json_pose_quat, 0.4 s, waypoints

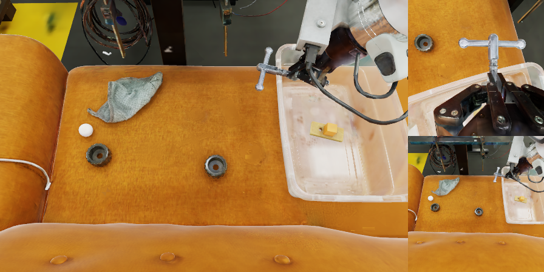R 377 285 232, -26 -31 -91, -94 30 17, 10. Camera 730 95 657, -44 0 -90, 1 100 0
{"arm": {"position": [0.377, 0.285, 0.232], "rotation": [0.202, 0.589, -0.782, 0.045], "gripper": 0.010}}

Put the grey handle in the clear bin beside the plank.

{"arm": {"position": [0.374, 0.389, 0.207], "rotation": [0.206, 0.585, -0.784, 0.035], "gripper": 0.000}}
